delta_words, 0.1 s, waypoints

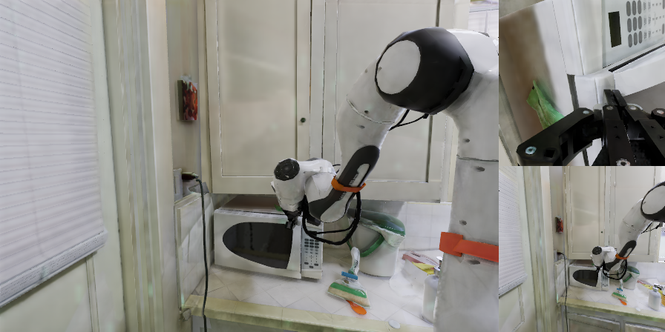R 170 310 889, 21 67 71, -35 73 -59, 1. Camera 561, 0 11 99, 100 0 0

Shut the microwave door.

R right 3 up 1 away 16 tipnear 1 open 1
